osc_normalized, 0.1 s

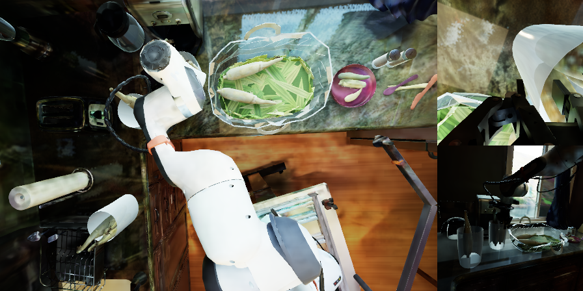R 724 154 353, 9 1 -100, 99 9 9, 35. Camera 490 51 1066, -4 9 -100, -31 -95 -7

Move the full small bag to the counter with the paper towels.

[0.008, 0.005, 0.003, 0.005, -0.004, -0.002, 0.27]
